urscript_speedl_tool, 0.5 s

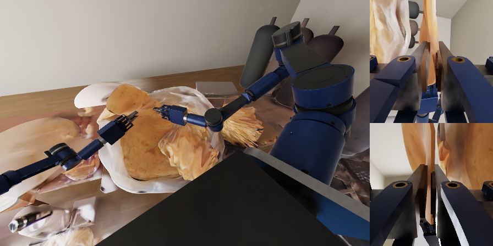R -148 425 529, -87 15 47, 10 99 -13, 3. L -252 430 496, 64 -20 74, -25 -97 -4, 6. Base. Head -32 44. Camera 645, 1 70 71, 100 -1 0

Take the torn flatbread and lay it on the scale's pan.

speedl(in_tool([-0.001, -0.002, 0.002, -0.01, 0.00, 0.00]), a=5) # right
rq_move(255) # right
speedl(in_tool([-0.003, -0.003, 0.001, 0.01, 0.00, -0.01]), a=5) # left
rq_move(253) # left
set_base([0.000, 0.000, 0.000])
set_head([0.00, 0.00])
